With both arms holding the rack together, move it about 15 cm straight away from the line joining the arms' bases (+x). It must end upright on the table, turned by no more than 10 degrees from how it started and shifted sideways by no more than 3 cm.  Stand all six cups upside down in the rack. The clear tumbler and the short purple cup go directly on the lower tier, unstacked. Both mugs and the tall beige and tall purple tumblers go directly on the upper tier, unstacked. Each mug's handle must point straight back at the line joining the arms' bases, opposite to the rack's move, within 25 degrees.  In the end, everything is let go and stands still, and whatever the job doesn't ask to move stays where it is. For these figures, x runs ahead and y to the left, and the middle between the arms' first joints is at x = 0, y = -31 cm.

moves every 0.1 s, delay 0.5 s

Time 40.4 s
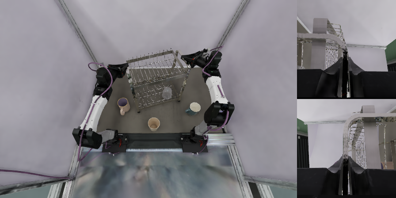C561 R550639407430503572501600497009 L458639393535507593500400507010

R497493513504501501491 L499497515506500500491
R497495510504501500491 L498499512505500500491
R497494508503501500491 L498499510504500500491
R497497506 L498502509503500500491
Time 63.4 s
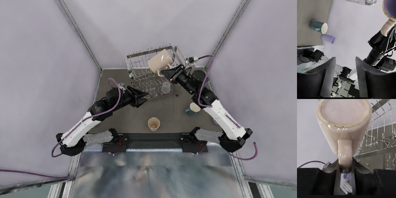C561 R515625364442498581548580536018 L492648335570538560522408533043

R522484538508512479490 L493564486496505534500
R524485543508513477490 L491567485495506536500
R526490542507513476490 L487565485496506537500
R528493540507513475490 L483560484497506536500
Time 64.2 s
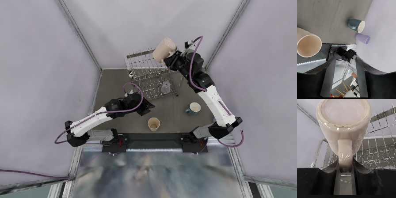C561 R521624385459510591581551530018 L498674327555570546561429536043

R529491531506512480490 L477548485500508534500
R523494521505510485490 L476537491501506529500
R517497514503507488490 L476530493502505525500
R512495509503505492490 L476525495503505523500
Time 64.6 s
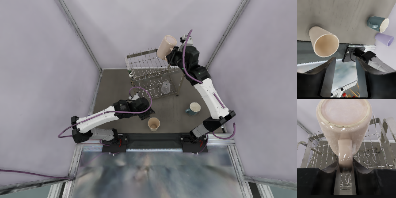C561 R526627395470517594592530524018 L498685322542581540576444533043

R510492509504505495490 L478526494502505523500
R508490508504505497490 L478524496502504522500
R508487505504504500490 L478521498502504520500
R508483502505504502490 L479518499503503518500
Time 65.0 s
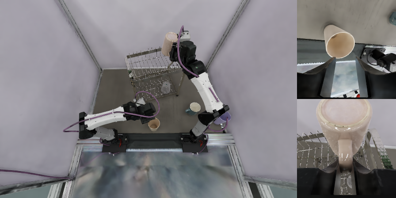C561 R532629405481520596598513517018 L497695317529589536587460528043

R507481500505503503490 L479516499503503517500
R508479499506503503490 L479517498503503518500
R507479499506503503490 L479518499503503518500
R507480499506503504490 L478517499503503518500
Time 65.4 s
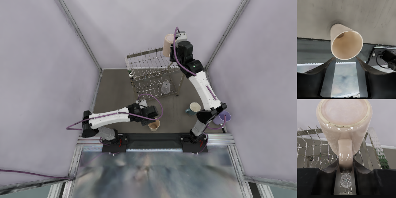C561 R533633408485524596599502515018 L497700315520592534593471524043

R506481499506503504490 L478514501503502516500
R505484499505502503490 L478511502503502515500
R503485499504501503490 L478510503503501514500
R501486498504500503490 L478509503503501514500
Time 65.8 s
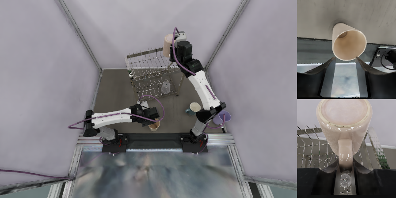C561 R533634408486525596599501515018 L497703313517593533594475522043

R501489498503500503490 L478509503503501514500
R500495499 L478509503503501514500
L479508502503501513500
R500500498 L483504501502501510500
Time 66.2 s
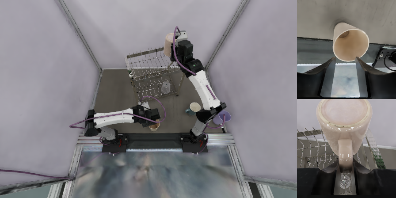C561 R534632408488523596599501512018 L497704313515593532595477521043

R500500498 L488501500501501506500
R500500498 L492500500500500503500
L496500500
R500500498
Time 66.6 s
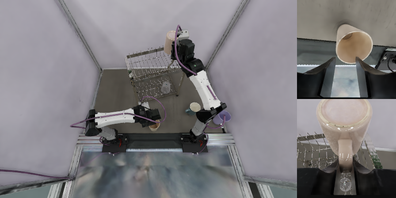C561 R535629409488520597599503512018 L495706313510594534596482520043

hold
hold
R499501499
R499502499
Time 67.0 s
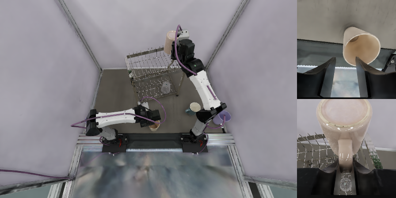C561 R535629409488520597599503512018 L492707314505593535597488519043

R499503500
R499503500
R499503500
R499503500
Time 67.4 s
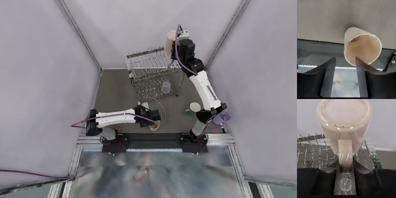C561 R535628408488519597599504512018 L492707313504594535598489519043

R499503500
R499503500
R500503500
R500503500
R499503500
R500502500
R500502500
R500502500
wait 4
R499511503499500499490 L509512500501500497500
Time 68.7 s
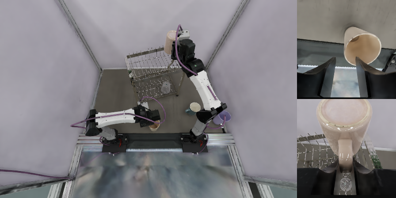C561 R535629408488520597599504512018 L492706313505593535597488519043

R499522506497500498490 L517522500502500494500
R498530508495500497490 L510534499501500497500
R498529510496500497490 L502538498500500501500
R497520510 L500528498
R496516511500500500490 L502519499
R498511508 L505509500
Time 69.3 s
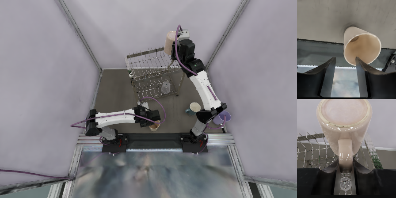C561 R535631408488521597599503512018 L492708313505593535597488519043

R499506506503501501490 L505507500
R500505504503501501490 L503506499500500501460
R501502502 L501506499500500502460
R501501502 L500506499500500502472
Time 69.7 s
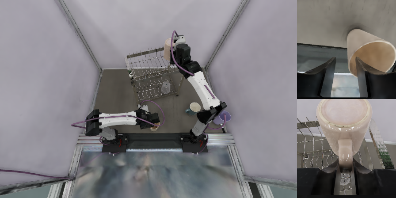C561 R535642409488530595599500512018 L491717313504594535598489519043

R501500502 L500506499
R500500503501501500524 L500506499
R500500503501501500524 L500505499
R500500503501501500522 L500505499
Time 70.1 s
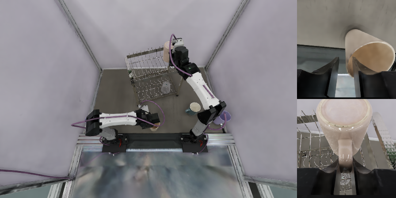C561 R534646410488531594599500513018 L492718313506593535597487519017

R501507502 L500505499
R501514502496501497500 L500505499
R500517502495501497500 L500505500
R500517502495500497500 L500505500
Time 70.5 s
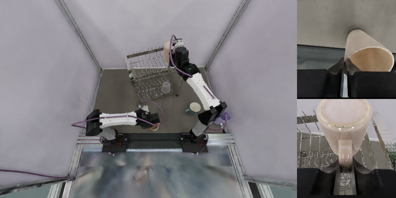C561 R534646410488529595599500512028 L492718313506593535597487519005

R500517502495500497500 L504493502501500500497
R500516502495500497500 L507482505503500498496
R502517495494501496500 L514470510506500491496
R504516489493502496500 L520458516509499484496
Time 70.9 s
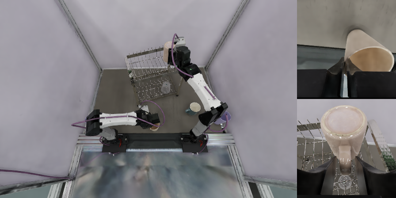C561 R534642410488524596599502512040 L492718313506593535597487519005

R505511488494502497500 L518458517509499483496
R506502480496501498500 L522451523511498478496
R505493472 L525446529513498475496
R505492469 L523450528513498477496
R502487464499500502500 L523446533514497476496
R499482464500500506500 L523443535515497475496
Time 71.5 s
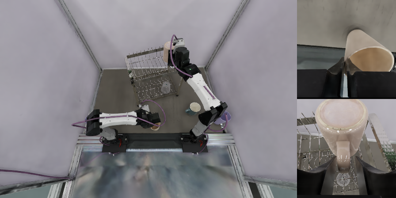C561 R535646409490530595599500511040 L494715314509593536597484518005

R498484470501500506500 L520447533514497477496
R493481470501500511509 L519442535515496475496
R490479471502500514509 L518439535516496473497
R489481475501500514506 L515445531514496476496
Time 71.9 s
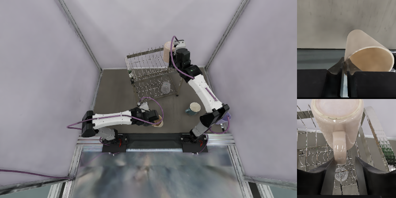C561 R537646404492532594600498510040 L498707317523588542593467518005

R485475473502499518509 L512442532516495475496
R483470471503499522509 L510441531516495474496
R479462466503499526515 L506437532517495472496
R478455463504498529510 L502430532518494470496
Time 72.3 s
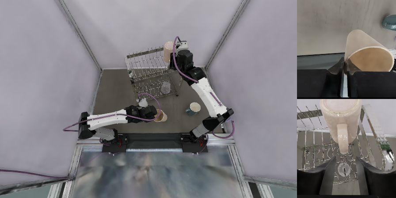C561 R537642398490531595600502509042 L502700323534581548587453517005

R480451461504498531515 L498424529519495468496
R482452461503498531509 L496421525519496468497
R484453460502497531515 L492420522518497467497
R485454460501496531509 L489418518518499467496
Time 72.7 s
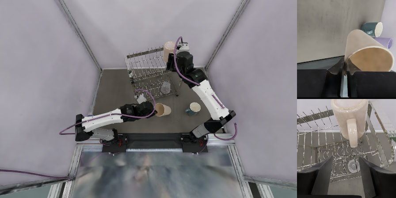C561 R531639391485530594598517510058 L506688330549566557574434514005

R488456459500496531515 L485417515518500466496
R491456458499495531509 L482414513519502466497
R496465468500497524507 L487429508516502473496
R499468471499497522500 L487431506516503475497
